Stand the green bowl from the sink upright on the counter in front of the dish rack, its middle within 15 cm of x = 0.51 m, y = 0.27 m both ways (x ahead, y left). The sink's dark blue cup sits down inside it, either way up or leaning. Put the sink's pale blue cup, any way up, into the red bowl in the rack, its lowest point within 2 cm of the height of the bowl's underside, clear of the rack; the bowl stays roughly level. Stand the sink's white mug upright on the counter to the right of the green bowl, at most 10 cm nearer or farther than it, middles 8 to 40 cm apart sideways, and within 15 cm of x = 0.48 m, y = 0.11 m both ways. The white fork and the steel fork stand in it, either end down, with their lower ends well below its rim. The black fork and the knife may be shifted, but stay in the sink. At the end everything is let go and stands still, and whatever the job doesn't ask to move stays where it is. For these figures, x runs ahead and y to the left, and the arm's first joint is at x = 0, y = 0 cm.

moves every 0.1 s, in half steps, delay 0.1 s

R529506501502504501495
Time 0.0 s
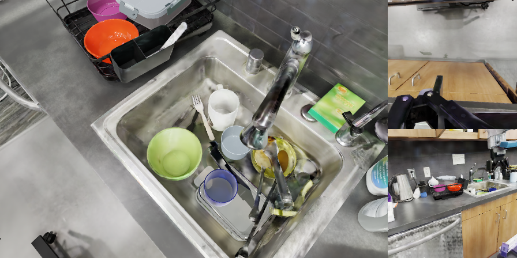C563 R394593288496599486430507571088e337508194

R559514500504506501495
R555516499504506501500
R550514501504504501492
R554510502504506499492
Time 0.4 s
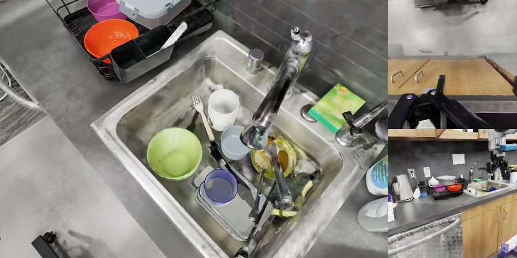C563 R403595288495599489433504574082e339505199

R574518498504508501493
R552516502
R545512504503504499492
R554510501504506499492
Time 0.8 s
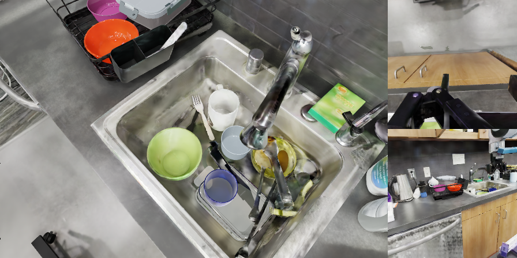C563 R414598288494599492436502577074e343501205

R575520496506508502493
R552516502
R547510504503504499493
R552508500504506499493
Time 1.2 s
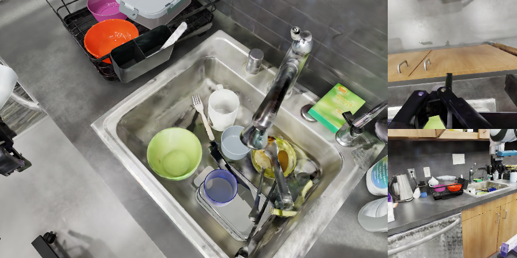C563 R426601288493600495440499580066e349498211

R575518496506508500494
R552516500
R545512504502504501492
R552510502504506501492
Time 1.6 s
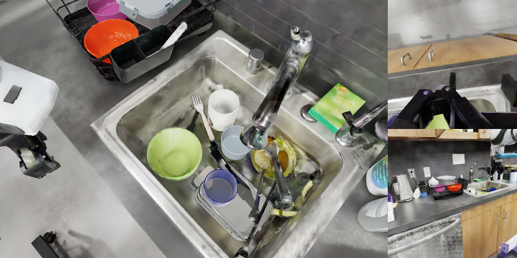C563 R437603288493600499443497582059e356496217

R576518499506510502494
R552516502504506501500
R543512503504504501493
R552512502504506499493
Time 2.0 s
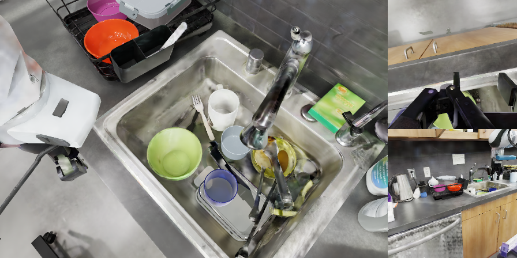C563 R448606288493600502447494585051e364495222

R574522498506508502494
R550518501
R543512503504504501494
R552510500504506499494
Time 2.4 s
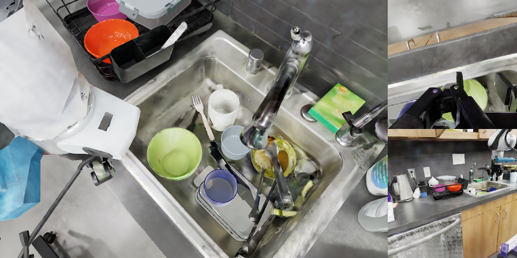C563 R460609288492600505451492587044e372495228

R573522496506508502494
R550520501503506503500
R545514504504506501500
R552512502506506500500
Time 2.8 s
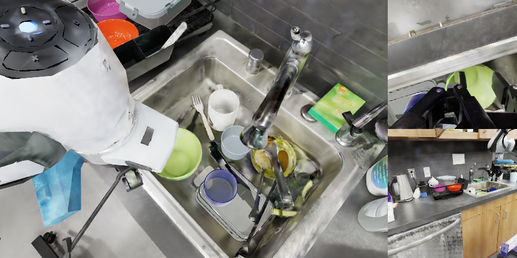C563 R471613288492599508455489589038e380496234

R573522496506508500500
R551520499504504501500
R542518505504504501500
R544516501506506502500
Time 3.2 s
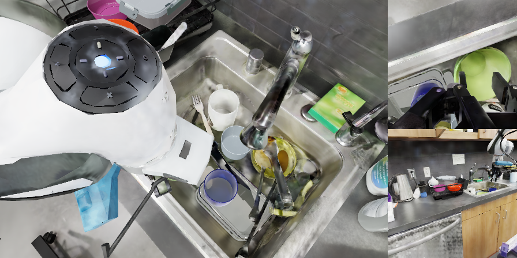C563 R482616287493599512459486590038e388498239

R556524497506508502500
R546522500504506501500
R525508506
R518508502502502501500
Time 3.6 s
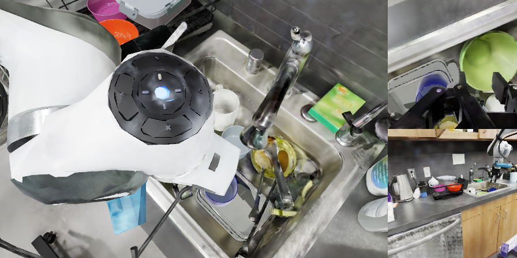C563 R491620287493599515463483592038e395501243

R515516500504504501500
R516520501
R514514502
R512508502502502501500
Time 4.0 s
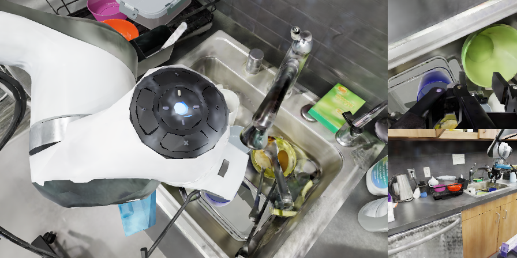C563 R494623287493598517465482592038e398503244

R512510502
R513514500502504501500
R511512504
R508506502
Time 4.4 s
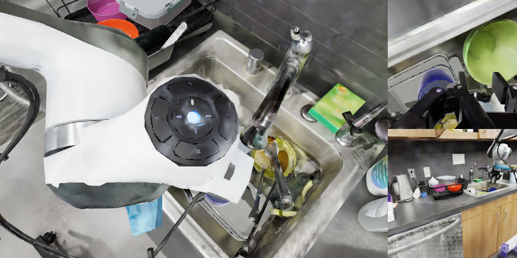C563 R496625287493598518467481592038e400504245

hold
hold
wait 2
R496530505
R495560509
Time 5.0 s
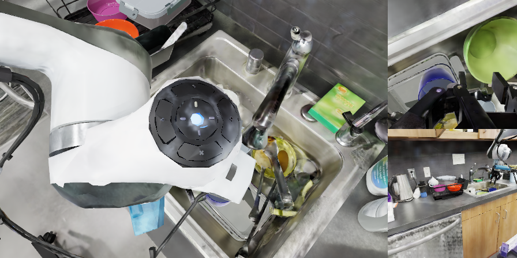C563 R496625288493598518467480592038e401505246

R496554505
R498550506
R496548507
R494562506
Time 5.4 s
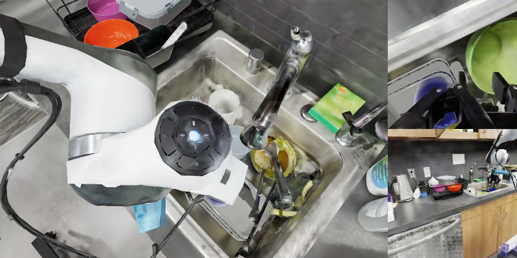C563 R495636289493598518467480592038e405508249

R497570510
R496560511
R496558511
R499560510
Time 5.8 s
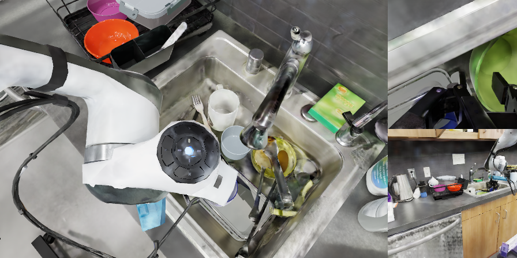C563 R494650291492598518467480593038e410512253

R501530509503500499462
R503506503503500499462
R501492498501500498465
R498496499500500500476
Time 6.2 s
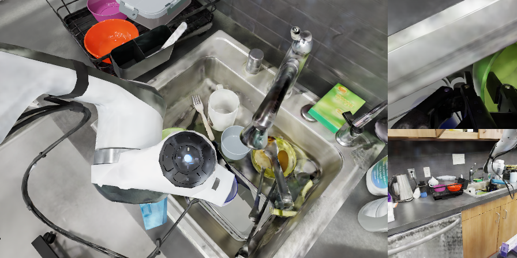C563 R494656292493598519467480592020e414516255

R496500499500500500486
R498500499500500500491
R498500499500500500492
R498500499500500500492
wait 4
R500468500
R502436501
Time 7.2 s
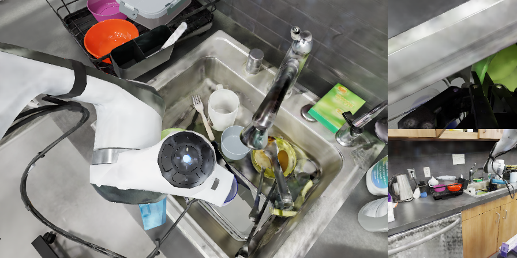C563 R494655292493598519467480592009e413514254

R502414501
R498422499
R499466497
R501492498
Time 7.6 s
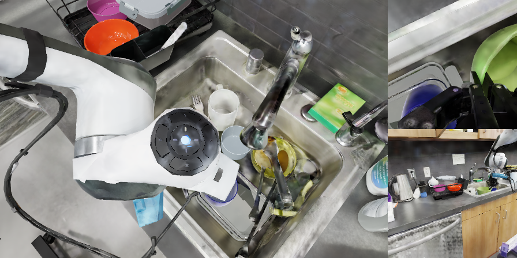C563 R494641293493598520467479592009e407509251

R503504499
R504500499
R504498501
R504498501
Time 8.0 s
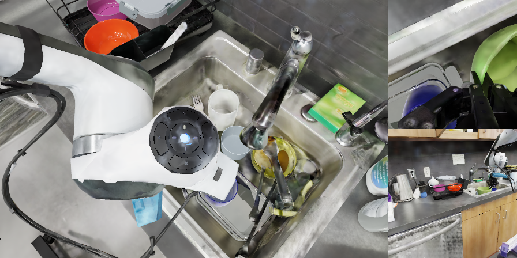C563 R494641292493598519467480592009e406509251

hold
hold
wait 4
R494470506
R485440514
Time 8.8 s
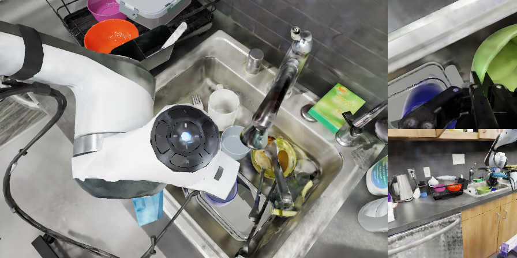C563 R494640293493598519467480592009e405508250

R462408521
R445404520
R426420514
R417432509
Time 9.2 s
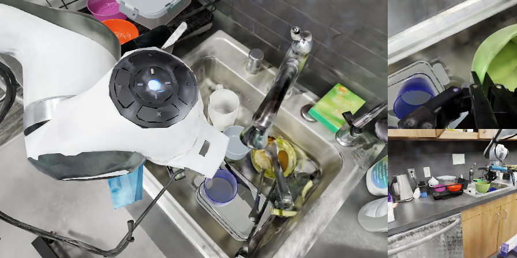C563 R486623297493598519467480592009e395502245

R417452503
R426464502
R434474502
R460486502
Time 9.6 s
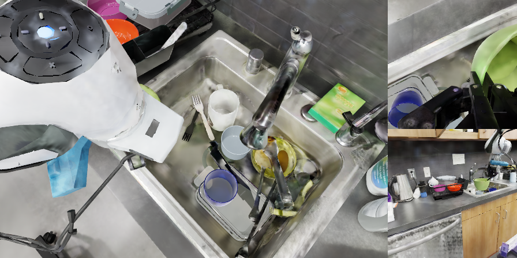C563 R471613298493598519467480592009e381496236

R456486507
R446488510
R426480516
R453484508
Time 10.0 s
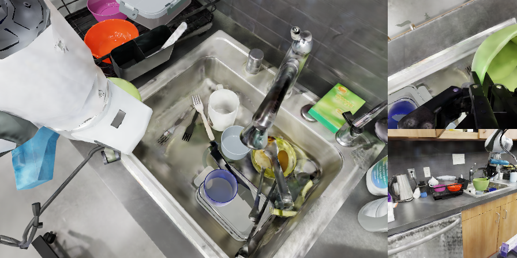C563 R460610301493598519467480592009e375495231

R459492510
R452496520
R429488532
R454488519
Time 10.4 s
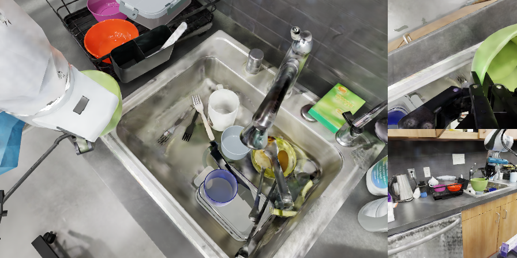C563 R450608304493598519467480592009e368495227

R464496516
R455500528
R436496543
R458494526
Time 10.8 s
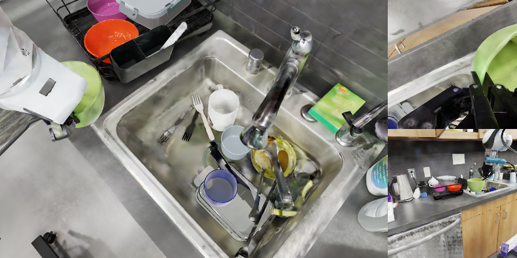C563 R440607310493598518467480592009e364495224

R467500523
R459502535
R441504553
R464502533
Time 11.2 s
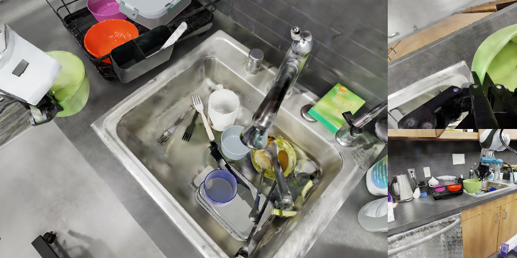C563 R431606317493598519467480592009e362495224

R472504529
R464504539
R446506558
R469504536
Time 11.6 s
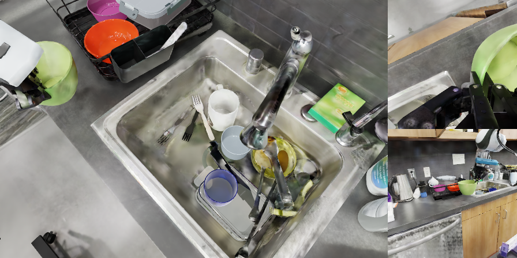C563 R422607324493598519467480592009e361495225

R477506533
R468508542
R447510561
R469508538
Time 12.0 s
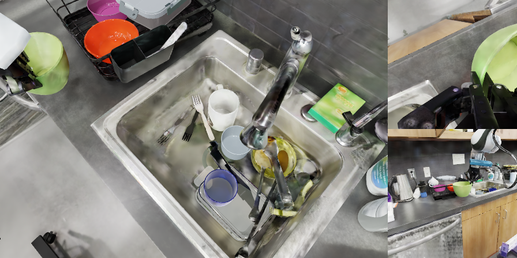C563 R415608333493598519467480592009e363495228

R479510533
R472516541
R458522558
R475516538
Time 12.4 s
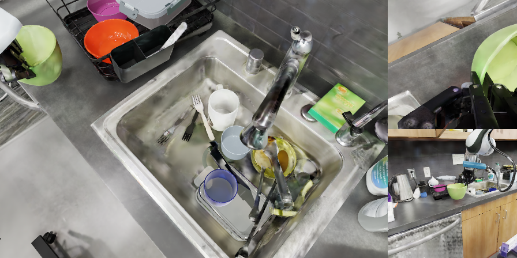C563 R408611341493598519467480592009e365495233

R493518521
R493524517
R489530522
R492524518
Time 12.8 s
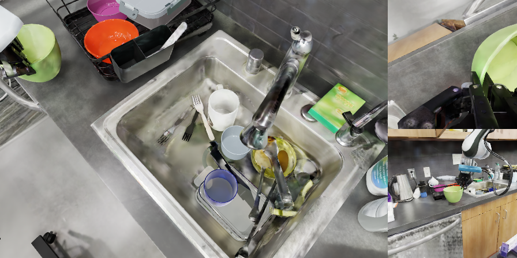C563 R405616346493598519467480592009e368495239

R498512512
R498512506
R499514504
R499516502
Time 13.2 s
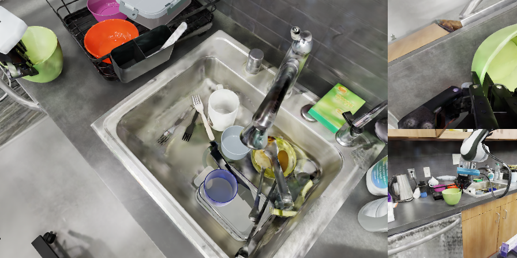C563 R404619349493598519467480592009e370496242

R500514500
R500516500
R500510500
R499504502
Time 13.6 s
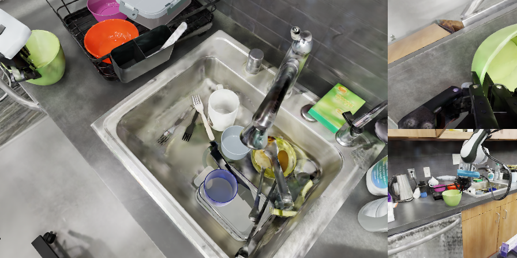C563 R404622349493598519468480592009e371496244

hold
hold
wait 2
R500502500500500500521
R502502501500500500521
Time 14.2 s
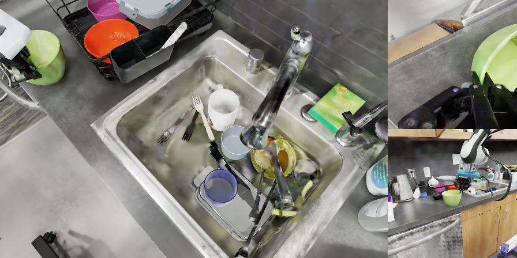C563 R404622349493598519467480592009e371496244

R502502501500500500521
R500502500500500500511
hold
hold
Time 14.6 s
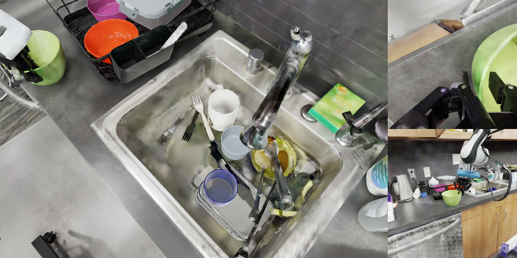C563 R404622349493598519467480592030e371496244

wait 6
R502468492
R504438487
R519424473499498497500
R532440464497498495500
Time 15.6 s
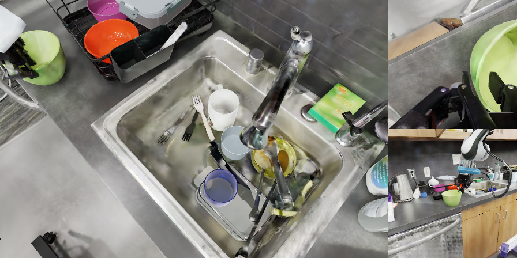C563 R405615347494598519467480592030e368495240

R553476458498498493500
R558492457500498494500
R558496456500498494500
R536494474
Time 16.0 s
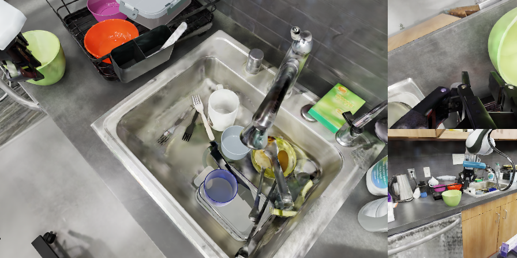C563 R416609339498598518465482592030e365495233

R533498475499498496500
R544504468
R565508454499498496500
R541504471
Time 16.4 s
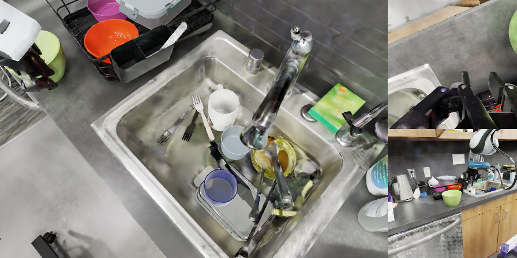C563 R425610333501598518463484592030e365495232

R531504476499498496500
R541508471500498494500
R565512455500498494500
R540508473
